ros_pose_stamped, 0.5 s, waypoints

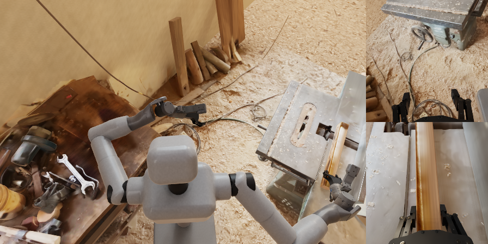R 98 -811 42, 64 -43 -63, -56 -83 0, 39. L 394 -135 228, 19 -75 -63, -95 1 -30, 72. Camera -184 -20 1183, 50 -1 -87, -5 -100 -2
right_pose: {position: {x: 0.0981, y: -0.8110, z: 0.0421}, orientation: {x: 0.865, y: -0.263, z: 0.409, w: 0.124}}
right_gripper: {position: 0.0392}
left_pose: {position: {x: 0.3942, y: -0.1353, z: 0.2277}, orientation: {x: 0.591, y: -0.684, z: 0.384, w: 0.191}}
left_gripper: {position: 0.0719}

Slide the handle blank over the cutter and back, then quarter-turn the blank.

right_pose: {position: {x: 0.2122, y: -0.8903, z: 0.0431}, orientation: {x: 0.861, y: -0.271, z: 0.412, w: 0.128}}
right_gripper: {position: 0.0000}
left_pose: {position: {x: 0.3943, y: -0.1354, z: 0.2277}, orientation: {x: 0.590, y: -0.684, z: 0.384, w: 0.191}}
left_gripper: {position: 0.0724}
